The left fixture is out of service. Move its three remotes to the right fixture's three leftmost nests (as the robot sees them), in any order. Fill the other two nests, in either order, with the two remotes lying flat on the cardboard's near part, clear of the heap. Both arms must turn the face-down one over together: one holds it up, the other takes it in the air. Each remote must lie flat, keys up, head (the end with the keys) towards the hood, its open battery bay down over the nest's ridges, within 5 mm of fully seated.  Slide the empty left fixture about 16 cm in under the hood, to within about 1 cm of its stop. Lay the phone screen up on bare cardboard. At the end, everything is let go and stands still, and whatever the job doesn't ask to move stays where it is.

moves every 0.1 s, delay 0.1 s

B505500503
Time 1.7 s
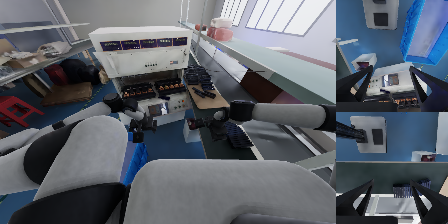C546 R560617319500600499500501600089e615529268 L469616320503600498400503499089e410558260

B510500502
B515500503
B518500503
B518499503
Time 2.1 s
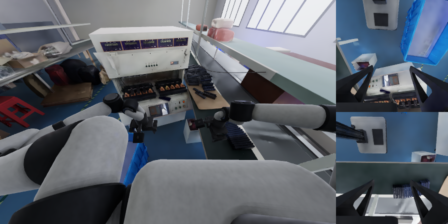C546 R559617321500600499500501600089e615529269 L469616321503600498400503498089e410558261

B518499503
B518499503
B519499504
B519499504
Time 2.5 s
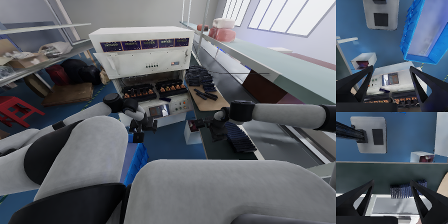C546 R562618321500600499500501600089e616530269 L471617323503600498400503499089e411559263

B519499503
B519499503
B518499503
B518499503
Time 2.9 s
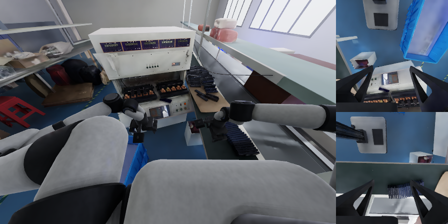C546 R560617324500600499500501600089e615529272 L470616325503600498400503499089e410558265

B518499503
B519499503
B519498503
B519498503
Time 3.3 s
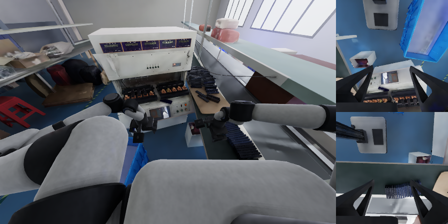C546 R560615319500600499500501600089e615527267 L470614320503600498400503499089e410556260

B519498503
B518499504
B518499504
B518499503
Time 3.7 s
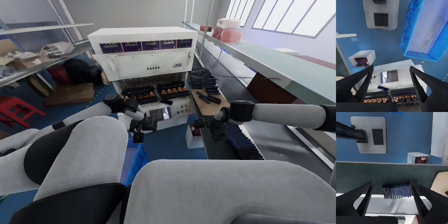C546 R561617318500600499499501600089e616529266 L470615318503600498400503498089e411557257

B519499503
B519499503
B519499503
B519499503
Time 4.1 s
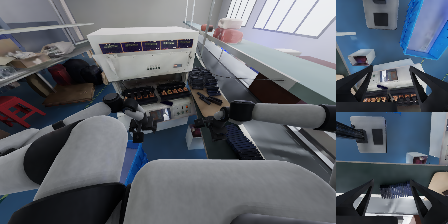C546 R560618321500600499500501600089e616530269 L470617322503600498400503498089e410559261

B518499503
B518499503
B518499503
B519499503
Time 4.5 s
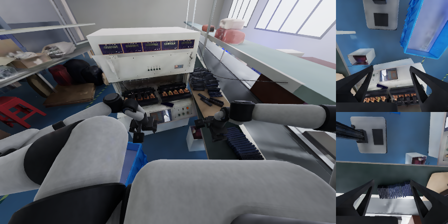C545 R561617323500600499499501600089e616529272 L470616323503600498400503498089e411558262

B519499504
B519499504
B519499503
B519499503
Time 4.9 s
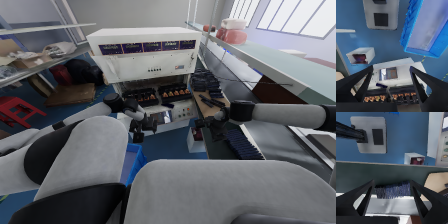C546 R560618319500600499501501600089e615530266 L470616320503600498400503499089e410559260

B519499503
B518499503
B518499503
B518500503
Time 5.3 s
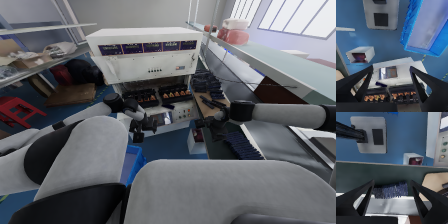C546 R562619321500600499500501600089e617531269 L471618323503600498400503499089e412560262

B519500503
B519500503
B519500503
B519500503
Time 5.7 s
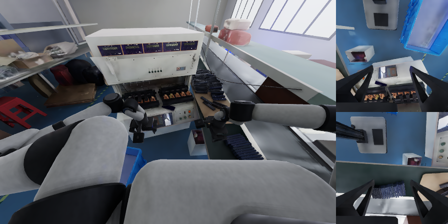C545 R559616322500600499500501600089e614528270 L469615323503600498400503499089e409557263

B519500504
B519500504
B518501503
B518501503
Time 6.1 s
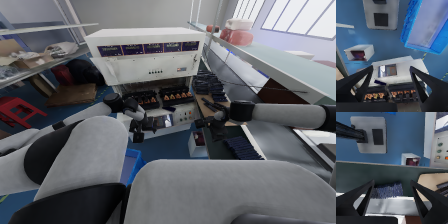C545 R564617321500600499499501600089e619529270 L473615322503600498400503498089e414557261

B518501503
B519500503
B519500503
B519500503
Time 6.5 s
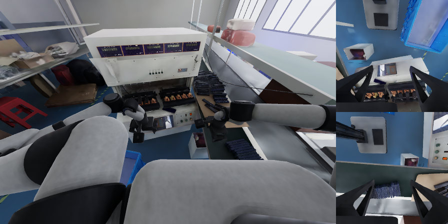C545 R560619323500600499500501600089e615531271 L470617324503600498400503499089e410560264

B519501503
B519501503
B519501503
B519501504
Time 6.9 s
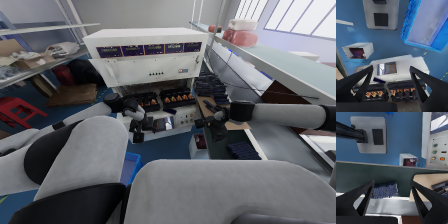C546 R558618320500600499501501600089e612530268 L467617322503600498400503499089e407559262

B518500504
B518500503
B518500503
B519501503
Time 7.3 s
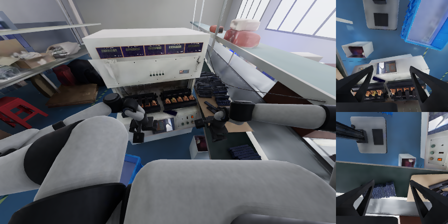C546 R560617320500600499500501600089e615529268 L470615321503600498400503499089e410557261

B519501503
B519501503
B519501503
B519500503
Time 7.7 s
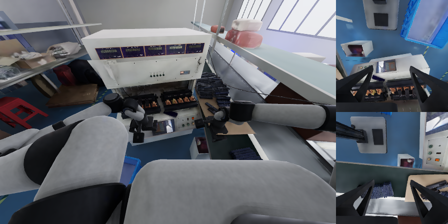C545 R560616322500600499500501600089e615528270 L469614323503600498400503498089e410556262

B519500503
B519500503
B518501503
B518501503
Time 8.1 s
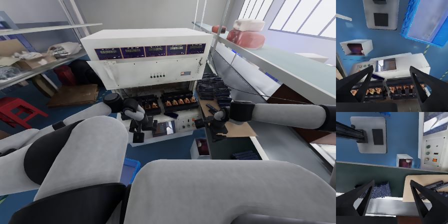C545 R560616320500600499500501600089e615528268 L470615321503600498400503499089e410557261

B518501504
B519500503
B519500503
B519500503
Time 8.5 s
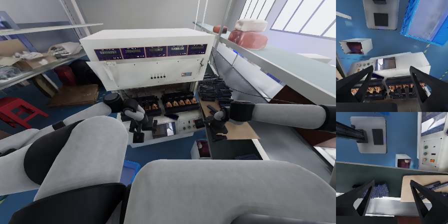C546 R561616323500600499500501600089e616528271 L471615324503600498400503499089e411557264

B519501503
B519501503
B519501503
B519501504
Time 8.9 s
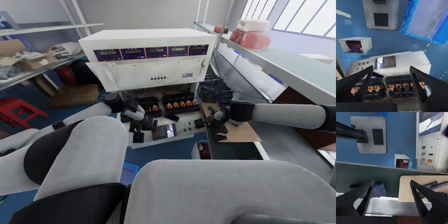C546 R560617322500600499500501600089e615529270 L469616324503600498400503499089e409558264

B519500504
B519500503
B518500503
B518501503
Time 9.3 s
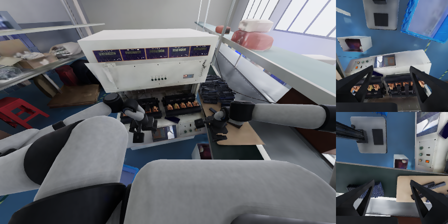C546 R559617320500600499500501600089e614529268 L469616321503600498400503499089e409558261

B518501503
B519501503
B519501503
B519500503
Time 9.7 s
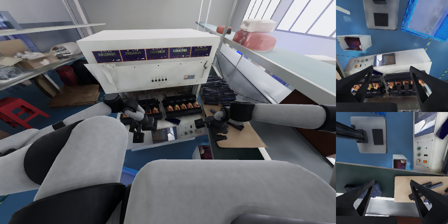C545 R558619323500600499500501600089e613531271 L468617324503600498400503499089e408559264

B519500503
B519500504
B519501503
B519501503
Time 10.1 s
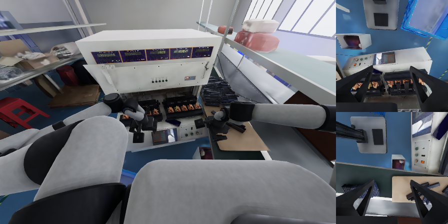C546 R560616322500600499499501600089e616528270 L470615322503600498400503498089e411557262

B519501503
B519500503
B519500503
B519500503
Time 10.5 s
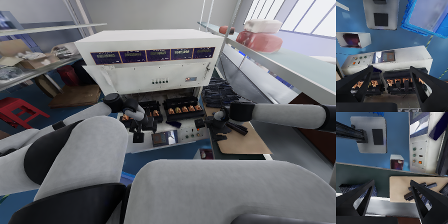C546 R562619323500600499499501600089e617530272 L471617324503600498400503498089e412559263

B518501504
B518501504
B518501503
B519500503
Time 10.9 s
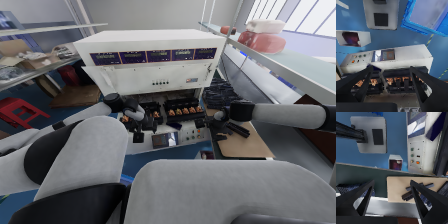C546 R562618321500600499500501600089e617530269 L472617322503600498400503499089e412559261

B519500503
B519500503
B519501503
B519501503
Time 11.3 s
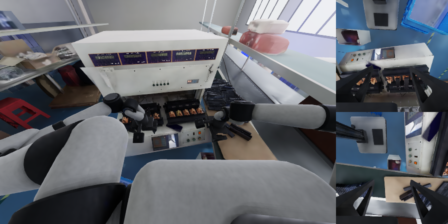C545 R561617320500600499501501600089e615528267 L471615322503600498400503500089e410557262

B519501503
B519500503
B519500504
B519500504
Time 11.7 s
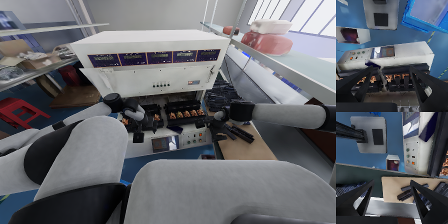C546 R560618319500600499500501600089e615530267 L470616320503600498400503499089e410558260

B518501503
B518501503
B518501503
B519500503
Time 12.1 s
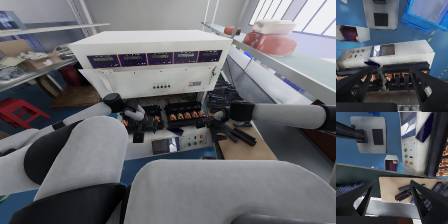C546 R559619319500600499501501600089e614530266 L469617320503600498400503499089e409559260

B519500503
B519500503
B519501503
B519501503
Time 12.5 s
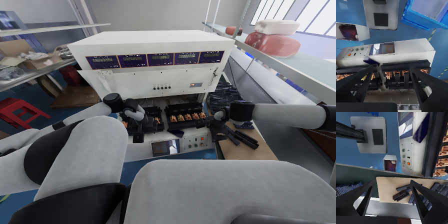C545 R560617321500600499500501600089e615529269 L469615322503600498400503499089e410558261

B519501503
B519500503
B519500503
B519500503
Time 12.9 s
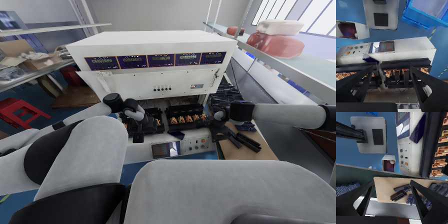C546 R559618322500600499499501600089e615530270 L469616322503600498400503498089e410559261

B519501503
B519501504
B519501504
B518500503
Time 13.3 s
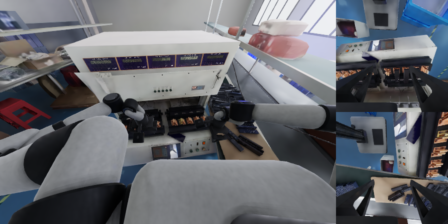C546 R558618320500600499500501600089e612530268 L467616321503600498400503499089e407559261

B518500503
B518500503
B519501503
B519501503
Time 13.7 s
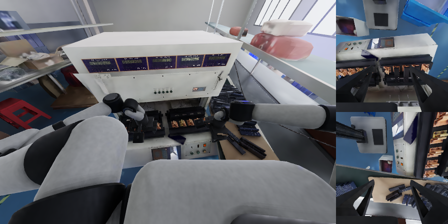C546 R560616322500600499500501600089e615528270 L470614322503600498400503499089e410556262

B519501503
B519500503
B519500504
B519500504
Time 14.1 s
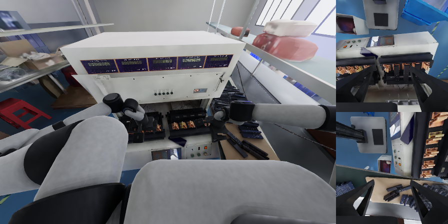C547 R560622316500600499501501600089e615533264 L470620318503600498400503499089e410562258

B519501503
B519501503
B519501503
B519500503
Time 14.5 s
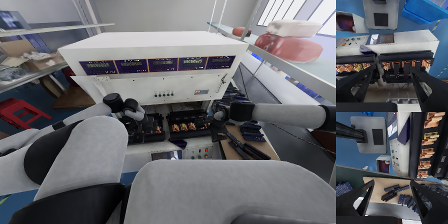C545 R559615321500600499500501600089e614527268 L468614322503600498400503499089e409556262

B519500503
B519500503
B519500503
B519501503
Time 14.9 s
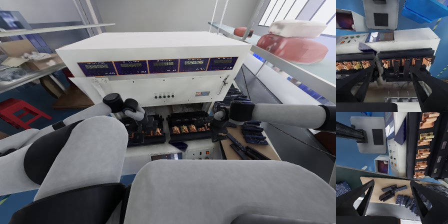C545 R562615325500600499499501600089e617527273 L472613325503600498400503498089e412556264

B518501503
B518501504
B518500503
B519500503
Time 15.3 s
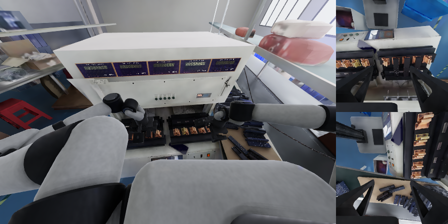C546 R562618319500600499500501600089e617530267 L471617320503600498400503499089e412559259

B519500503
B519501503
B519501504
B514501503
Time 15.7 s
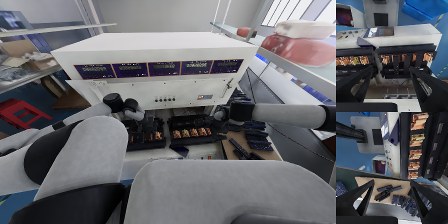C546 R562618318500600499500501600089e617530266 L472617319503600498400503499089e412559259

B509501501
hold
hold
hold
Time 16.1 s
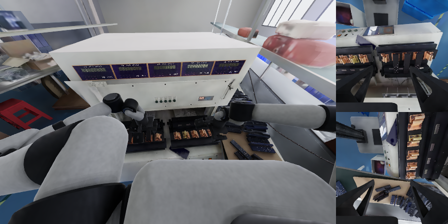C546 R559616323500600499500501600089e613528271 L468615324503600498400503499089e408557264

hold
R508503502500502500467
R516506505500504500467
R532513509500509500480
R542517512500512500500
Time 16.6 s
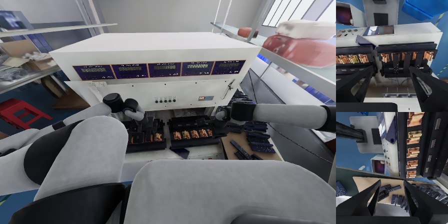C546 R564618325500600499506501600054e614528269 L468615324503600498400503499089e408557264

R553522513499515500500e503496493
R557524514499516500500e502499495
R559523516499517500500
R557523517500517500500
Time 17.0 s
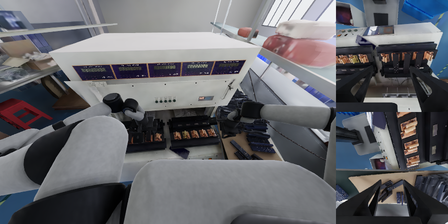C546 R584626331500600498525502597054e615528267 L468615324503600498400503499089e408557264

R558527510499520500500
R557528506499522501500
R553527501499527501500
R547527495499530501500
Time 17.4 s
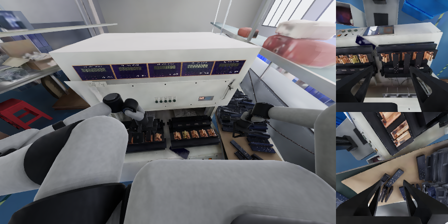C546 R612637335499600498558502582054e616534268 L468615324503600498400503499089e408557264

R537529491498529501500
R531530490498528501500
R517532493499521501500
R508534496499515501500
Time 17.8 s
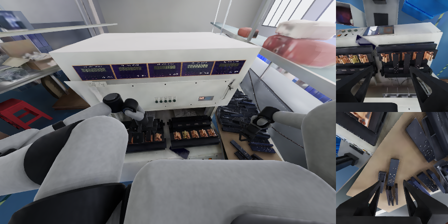C546 R627648332498600497584503554054e616542270 L468615324503600498400503499089e408557264

R498529497499509502500
R496521499500506501500
R497510501500503500500
R499503502
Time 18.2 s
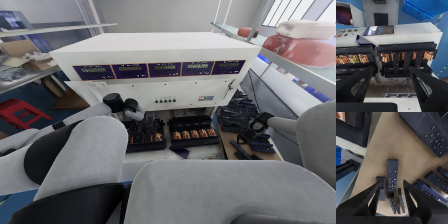C546 R626656331496600497589505546054e615548272 L468615324503600498400503499089e408557264

hold
hold
hold
R498508503
R497516504
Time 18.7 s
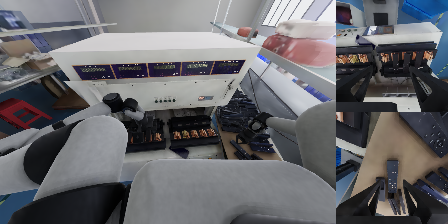C546 R626657332496600497589505545054e614551273 L468615324503600498400503499089e408557264

R496523503
R495525501
R496520501
R496516501
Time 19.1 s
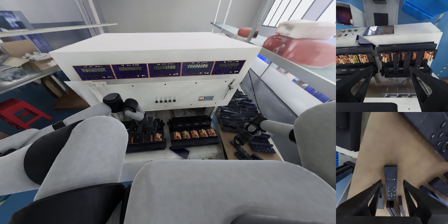C546 R626666333497600497589504545054e612556275 L468615324503600498400503499089e408557264

R497514501
R498513500
R497508499500499502469
R497503499500499502469
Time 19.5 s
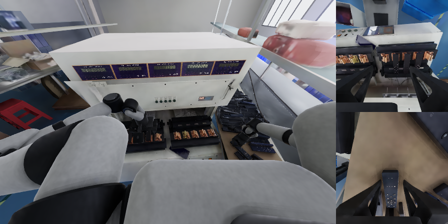C546 R626670333497600497589504545048e610560276 L468615324503600498400503499089e408557264

R499500500500499501482
R499500500500499501490
R499500500500499501490
R500500500500500500490
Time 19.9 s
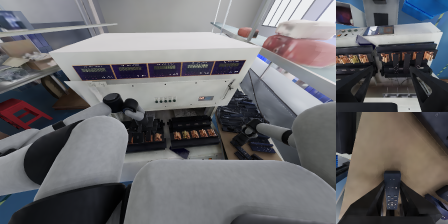C546 R625670333496600497589505546034e610560276 L468615324503600498400503499089e408557264

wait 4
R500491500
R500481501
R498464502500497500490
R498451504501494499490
